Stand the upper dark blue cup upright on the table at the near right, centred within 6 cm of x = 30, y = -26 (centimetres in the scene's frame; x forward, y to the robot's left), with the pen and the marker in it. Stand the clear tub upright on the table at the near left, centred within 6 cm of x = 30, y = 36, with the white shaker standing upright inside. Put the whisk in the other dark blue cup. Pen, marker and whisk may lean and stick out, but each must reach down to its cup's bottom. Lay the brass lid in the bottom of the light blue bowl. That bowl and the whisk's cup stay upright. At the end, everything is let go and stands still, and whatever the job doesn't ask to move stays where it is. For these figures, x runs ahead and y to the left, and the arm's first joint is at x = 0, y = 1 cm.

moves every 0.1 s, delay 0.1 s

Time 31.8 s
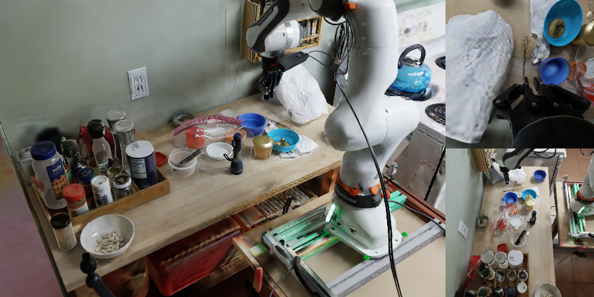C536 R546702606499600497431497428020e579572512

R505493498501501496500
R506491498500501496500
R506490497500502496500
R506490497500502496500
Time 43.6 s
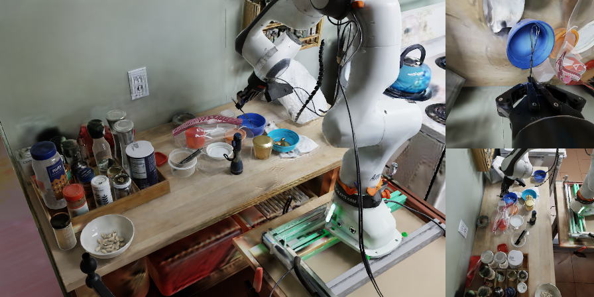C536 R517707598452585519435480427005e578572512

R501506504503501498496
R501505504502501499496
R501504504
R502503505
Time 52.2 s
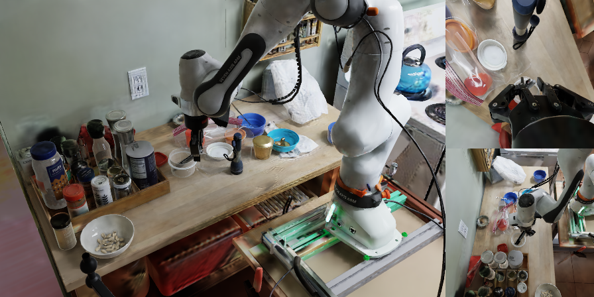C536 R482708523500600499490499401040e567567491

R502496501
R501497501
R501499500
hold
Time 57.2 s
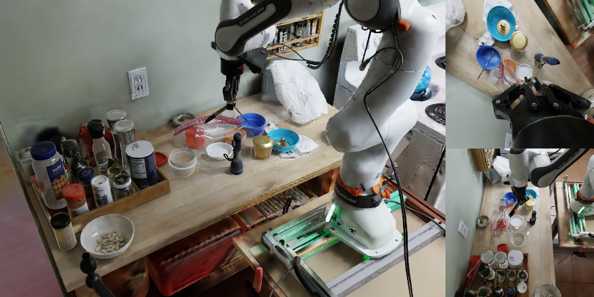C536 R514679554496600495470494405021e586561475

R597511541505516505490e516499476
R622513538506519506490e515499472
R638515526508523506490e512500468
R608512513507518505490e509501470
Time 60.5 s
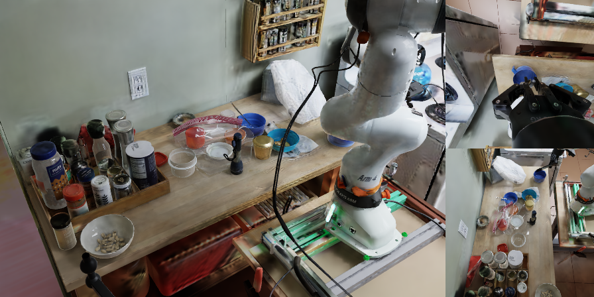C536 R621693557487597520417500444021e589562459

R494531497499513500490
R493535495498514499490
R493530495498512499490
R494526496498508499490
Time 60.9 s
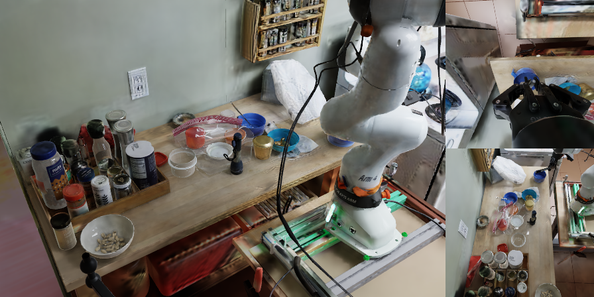C536 R620702556489597522411500454021e591561465

R496521498499506499490
R497517499499504500490
R498515498
R499513498
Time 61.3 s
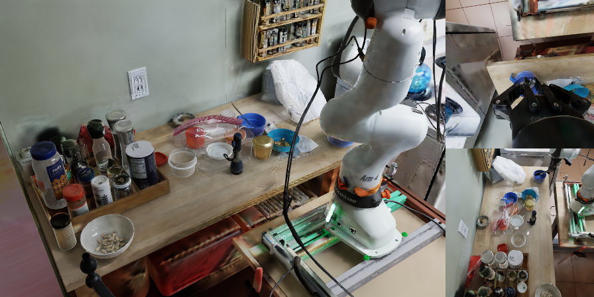C536 R619707556490597521409500458021e594560471

R500512499
R500509500
R500507501
R500506501
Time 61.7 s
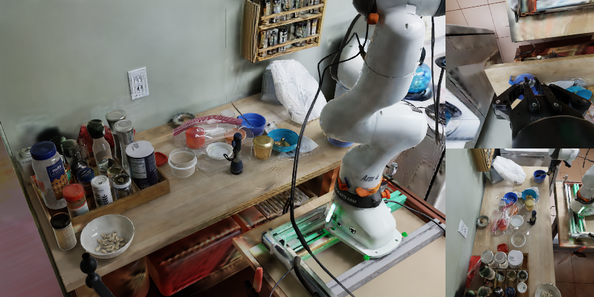C536 R619710555490597521409500459021e595560475

R500504502
R501504503
R501503503
R501502503
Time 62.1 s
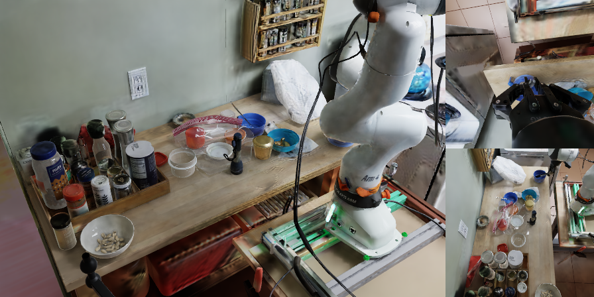C536 R619711555490597521409500459021e596560476

R501501503
R500500504
R500499504
R500500503
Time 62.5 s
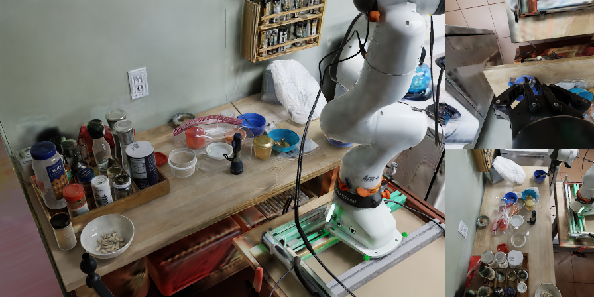C536 R619711555490597521409500459021e596560477

hold
hold
hold
hold
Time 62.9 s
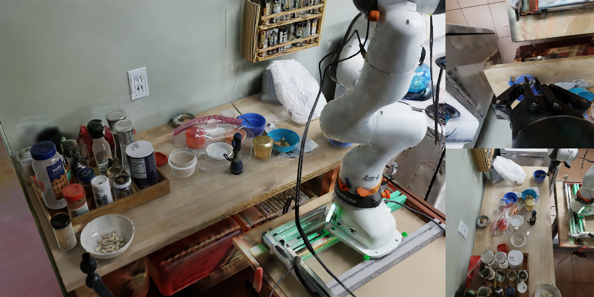C536 R619711556490597521409500458021e596561477

hold
hold
R500498500500501500517
R500498500500501500517
R500486500500501500517
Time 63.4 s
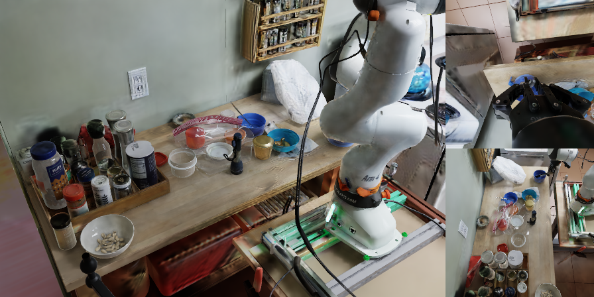C536 R619711556490597521409500459028e596560477

R500475500500501500510
R499458499
R498444496
R499452493
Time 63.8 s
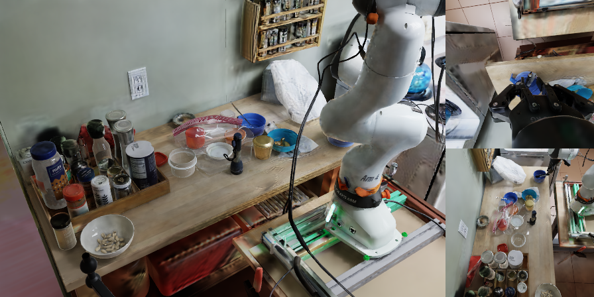C536 R619705558489597521409499458038e593561471

R500466490
R501483487
R500495485497502498500
R501500484496502498500
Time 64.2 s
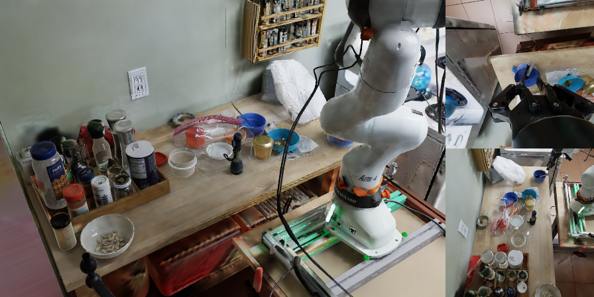C536 R619696559489597523409500458038e589561460

R501500487497501498500
R501499492
R500498497
hold
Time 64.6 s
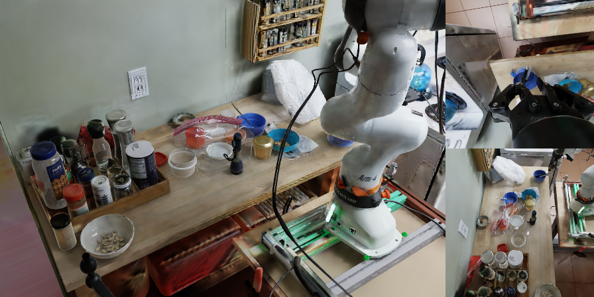C536 R619696555491597521409500459038e587562458

hold
hold
hold
hold
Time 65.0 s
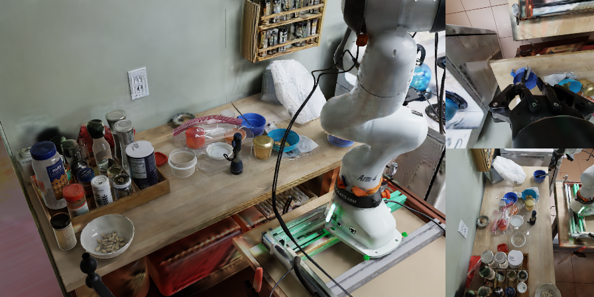C536 R619696556491597521409500459038e587562457

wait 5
R497500503e502499503
R490499509499499501500e505498506
R477498517499497502500e509497510
R460496527498495503500e514496516
R443495536496493503500e517495524
R427495541495492504500e519494532
R412496542493490504500e518494541
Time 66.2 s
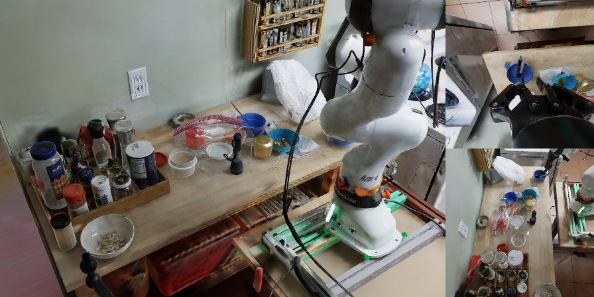C536 R605694563488598519412498453038e590562460

R398497540492490503500e514495548
R385499534491489502500e508496553
R375501525491489501500e500498557
R366503513490488501500e491501558
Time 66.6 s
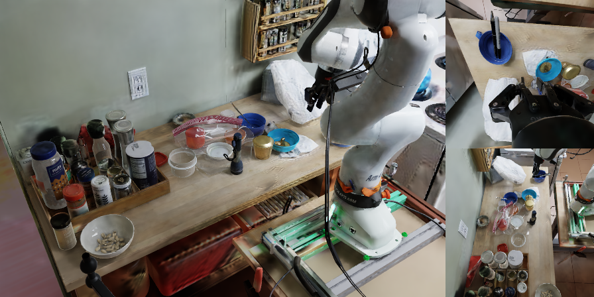C536 R572691572484598511418493443038e592561469

R362505500490488499500e481503556
R361507486491489498500e472506553
R363509473492489496500e464508547
R367511460493490495500e458510540
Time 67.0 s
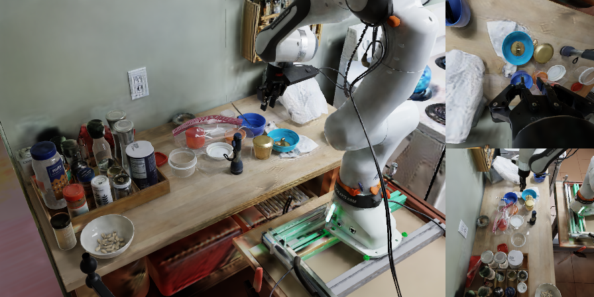C536 R531691567484599501426489433038e588561480

R375512450494490494500e455512533
R386512443495491495500e454513526
R399512441496492495500e455514519
R415512442497493495500e457514512
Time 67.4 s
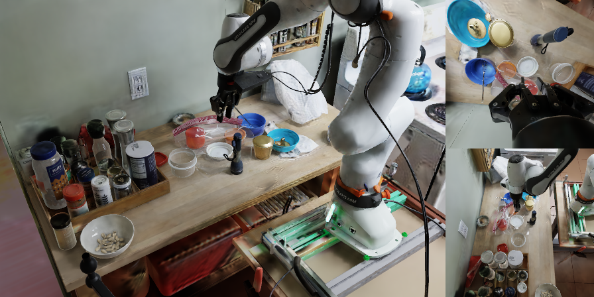C536 R495693549489599495434489426038e577564486

R431512449498495495500e460513506
R449510461499496495500e467511504
R467509477500498496500e475509503
R482507492e483507504
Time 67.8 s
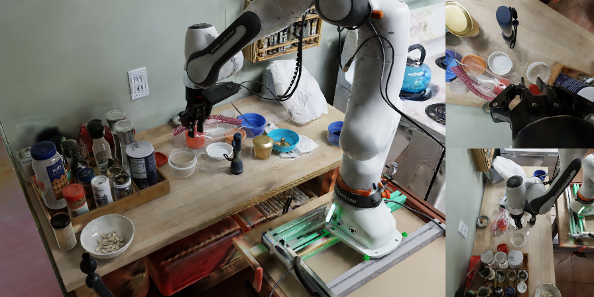C536 R477695533493600494438491422038e569566488

R492505501
R497504505
R498503504
R498503502
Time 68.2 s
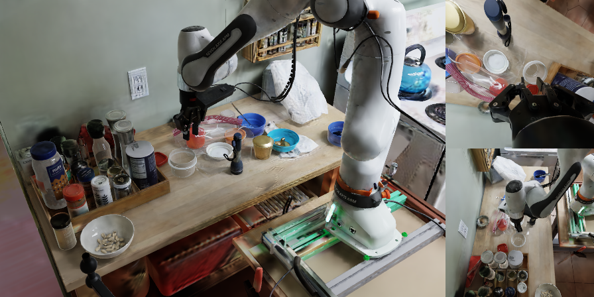C536 R476695533494600494438491422038e567567488

R497504501
R497504501
R497503500
R498502500
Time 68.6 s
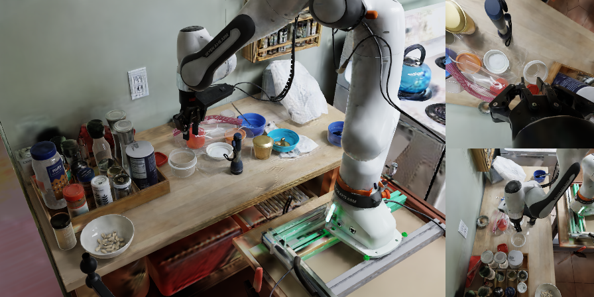C536 R475696534495600494437492422038e566567488

hold
hold
hold
hold
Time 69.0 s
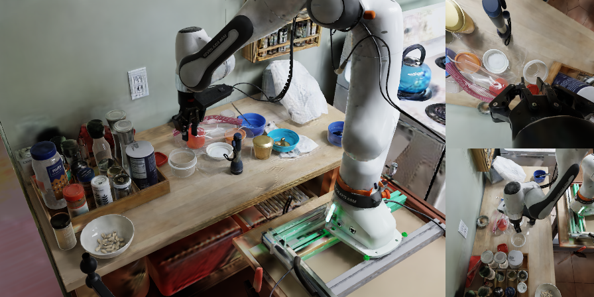C536 R475696534495600494437492423038e565568489

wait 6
R501513499
R501526499
R501538499
R499543500
R498541500
R497529500
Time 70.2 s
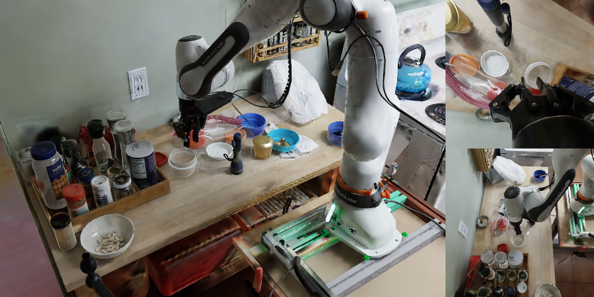C536 R476706534497600493437493423038e561570491

R497523500
R496518500500499503500
R496516500500499503500
R496516499500499503500
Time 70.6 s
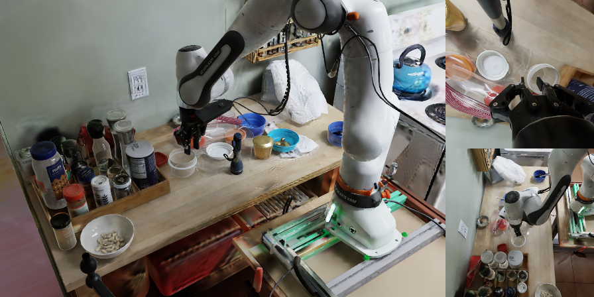C536 R476711534497600493437493423038e558572493

R496516499500499503500
R496515499500499503500
R496515499500499503500
R496514499500499503500
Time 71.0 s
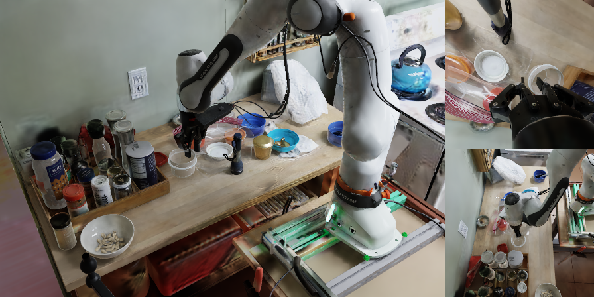C536 R476715534498600494436493423038e556573494

R496511498500499503500
R495509498500499503500
R495506498500499504500
R495505499500499504500
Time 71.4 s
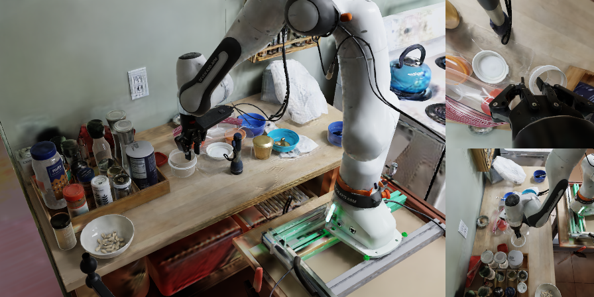C536 R476716534498600494436494423038e555574494

R496504499499499503500
R496504498499499503500
R497504498499499503500
R498503498
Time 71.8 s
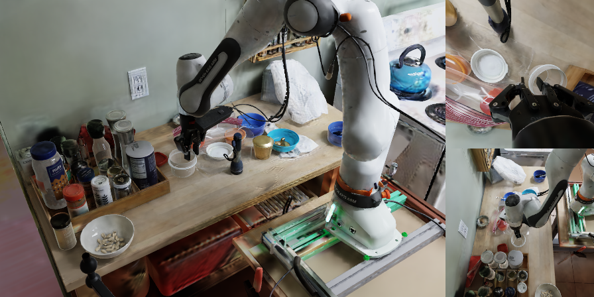C536 R475717534496600494437493423038e555574494

R501502499
hold
R502499501
R501499501
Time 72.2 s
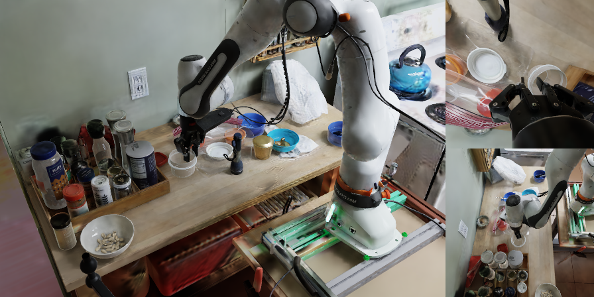C536 R475718533495600493438491422038e554575495

hold
hold
hold
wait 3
R501498500500500500462
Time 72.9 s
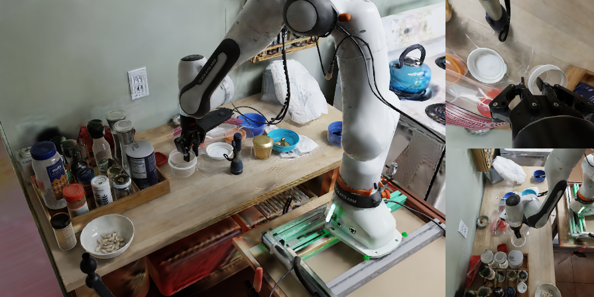C536 R475718534495600493438491422038e554575495

R501498500500500500462
R501498500500500500464
R501498500500500500475
R501498500500500500485
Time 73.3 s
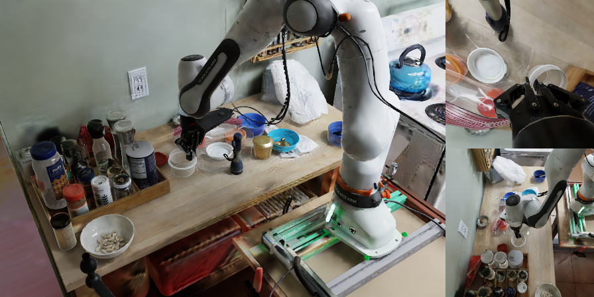C536 R475718534495600493438491422005e554575495

R501499500500500500495
hold
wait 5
R501485495
R502471491500498500496
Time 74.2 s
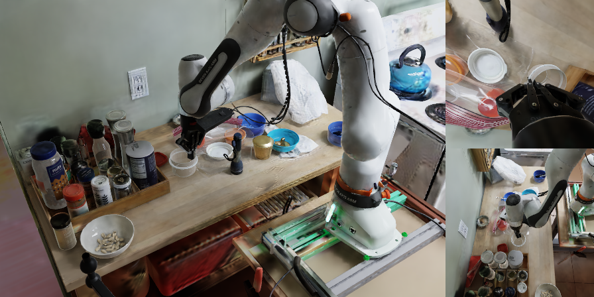C536 R475717534494600493438491422004e556574494

R507472477500495499496
R512479464500492499496
R517490455500490498496
R519498451500489498496
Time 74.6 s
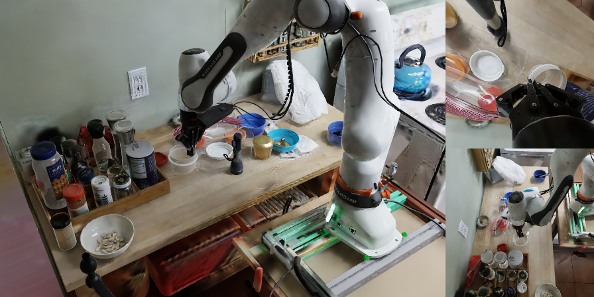C536 R476711526494600492442490419004e560570491

R519501451501489498496
R517501453501489499496
R515500457502489500496
R513499463502490501496
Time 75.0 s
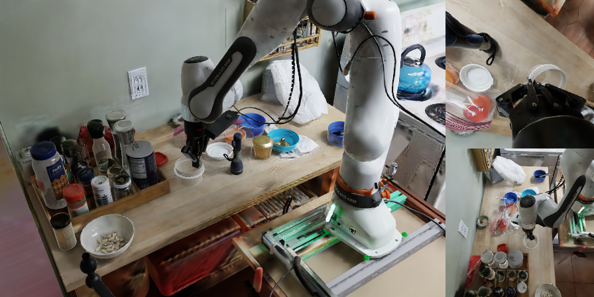C536 R481711511497600491451490414004e564567486

R510498470502491501496
R506498481502494501496
R503503488501496501497
R501507491501497501496
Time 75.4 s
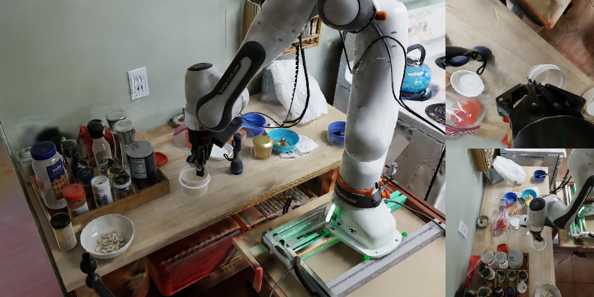C536 R485711504497600491457491410004e567566483

R500510492501497501496
R498511492
R497511492
R495512492
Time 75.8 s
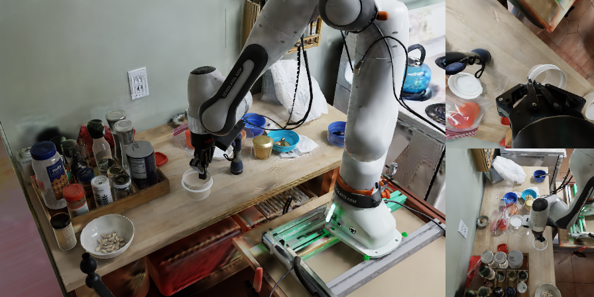C536 R486713502497600492458491410004e567566483

R494511493
R493511495
R493511496
R493511497
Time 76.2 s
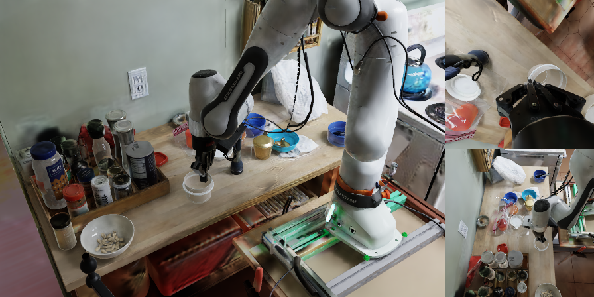C536 R487715501497600492459491409004e566566483

R492510497
R492509497
R492507497
R492506497
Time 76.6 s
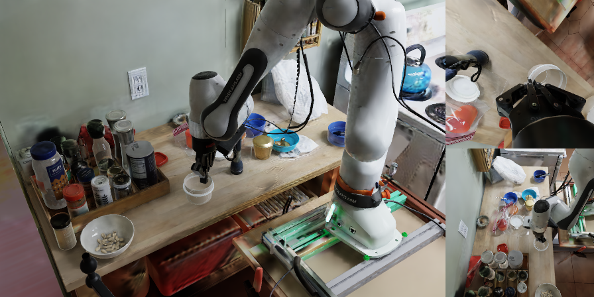C536 R487716501497600492459491409004e565567483

R492506497
R492506497
R493505498
R494504499
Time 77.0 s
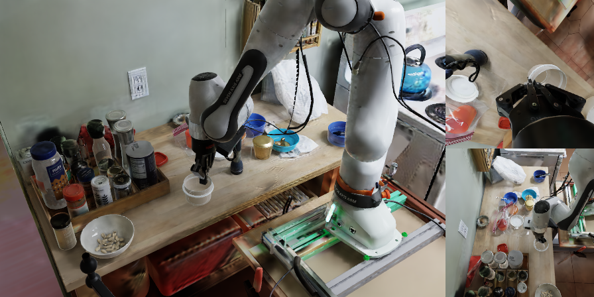C536 R486717500496600492460491409004e564567483

R494502501
R495500502
R497500502
hold
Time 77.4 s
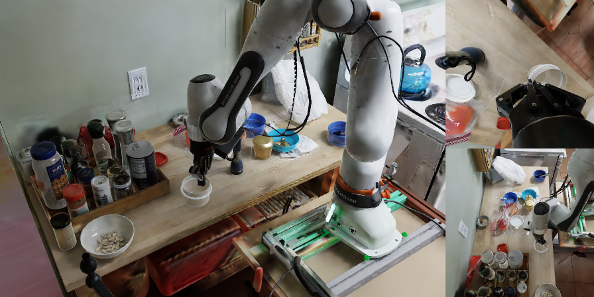C536 R485718500496600492460491409004e563568484

hold
hold
hold
hold
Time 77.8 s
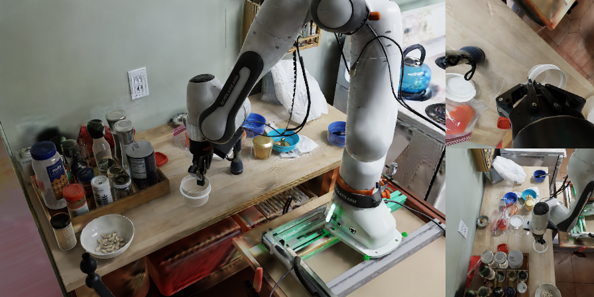C536 R485718501496600492459491409004e563568484

hold
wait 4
R502498500500499500523
R502498500500499500522
R501480500500499500521
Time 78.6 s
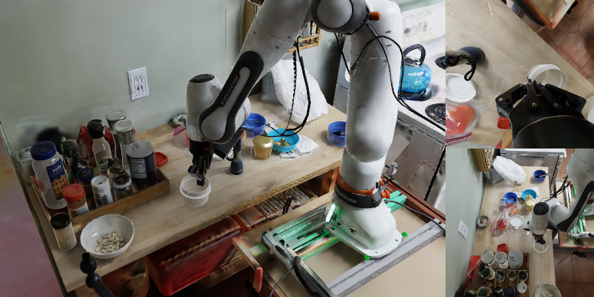C536 R485718500496600492459491409015e563567483

R500463499500499500511
R485446496501497500506
R470434492501496500505
R455435487502494500510
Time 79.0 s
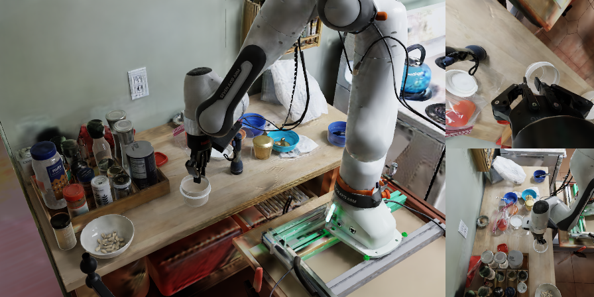C536 R481708499496600491460490409031e567566481

R445441485503493499506
R447455487504494499509
R451467489504494499500
R454479492503495498508
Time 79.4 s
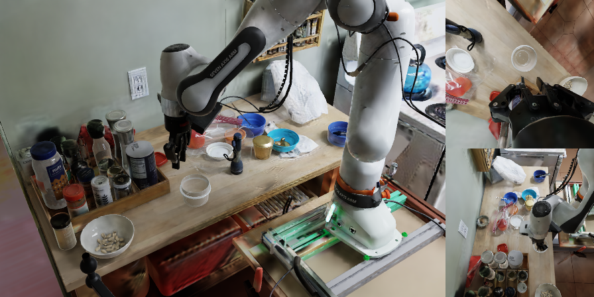C536 R466690494496600493466492406041e568565479

R454486494503495498500
R452490494503495497508
R450493493503495498500
R448495492503495498508
